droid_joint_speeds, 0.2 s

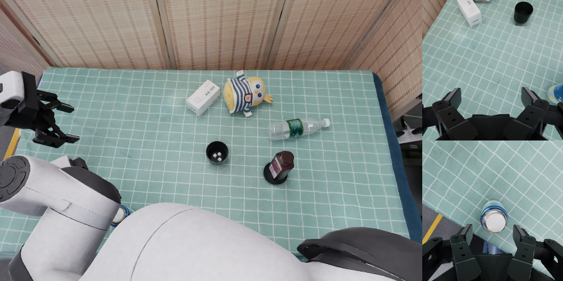R joints 33 17 28 -116 -10 130 -9, 297 264 194, 0 0 -100, 50 -86 0, 58. L joints 6 -2 15 -129 -35 121 68, 509 344 268, 17 -46 -87, -95 -32 -1, 85. Camera 205 -24 865, 38 0 -92, -2 -100 -1

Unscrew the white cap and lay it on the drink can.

[-0.03, 0.00, 0.03, -0.01, -0.01, 0.01, 0.01, 0.32, 0.00, 0.00, 0.00, 0.00, 0.00, 0.00, 0.00, 0.00]
